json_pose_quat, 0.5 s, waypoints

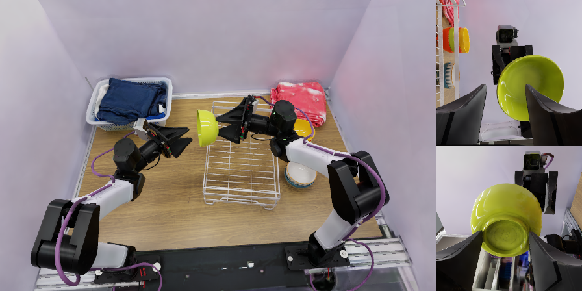R 342 -8 303, 28 96 7, -3 8 -100, 58. L 340 100 264, 67 -74 7, 1 10 100, 50. Camera -134 25 896, 56 -3 -83, -6 -100 0
{"right": {"position": [0.342, -0.008, 0.303], "rotation": [0.725, -0.674, 0.113, -0.083], "gripper": 0.058}, "left": {"position": [0.340, 0.100, 0.264], "rotation": [0.690, 0.629, 0.268, 0.237], "gripper": 0.050}}

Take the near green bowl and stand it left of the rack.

{"right": {"position": [0.343, -0.008, 0.307], "rotation": [0.726, -0.673, 0.111, -0.084], "gripper": 0.017}, "left": {"position": [0.330, 0.063, 0.260], "rotation": [0.690, 0.630, 0.266, 0.238]}}
